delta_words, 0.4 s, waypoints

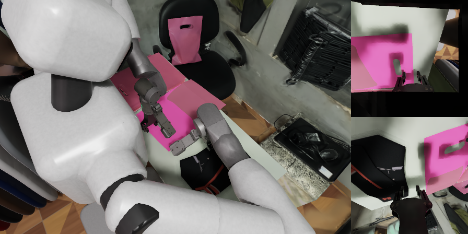R 119 797 434, 8 96 28, -49 -21 85, 42. L -103 825 520, -5 100 6, -74 0 -68, 40. Camera 869, 0 82 57, 100 0 0

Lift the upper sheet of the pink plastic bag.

R left 2 down 13 near 2 cw 2 close 1 L right 3 down 17 near 2 tipaway 0
